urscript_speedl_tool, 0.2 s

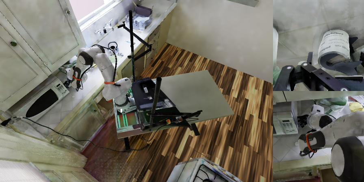R -773 1247 872, -61 79 6, -10 0 -99, 84. Camera 1294, 0 85 53, 100 0 0

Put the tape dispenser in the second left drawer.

speedl(in_tool([0.002, 0.001, 0.001, 0.02, 0.01, 0.00]), a=5)
rq_move(127)
